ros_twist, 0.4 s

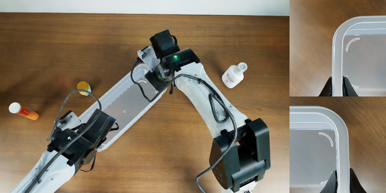R 442 -33 80, 22 23 -95, 71 -70 0, 12. L 223 186 87, 23 25 -94, 72 -70 -1, 11. Camera 152 -1 790, 29 1 -96, 2 -100 0

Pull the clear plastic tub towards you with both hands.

right_twist: {linear: {x: -0.053, y: -0.022, z: 0.024}, angular: {x: -0.01, y: 0.01, z: -0.20}}
right_gripper: {position: 0.000}
left_twist: {linear: {x: -0.004, y: 0.021, z: 0.026}, angular: {x: 0.01, y: 0.00, z: -0.20}}
left_gripper: {position: 0.000}
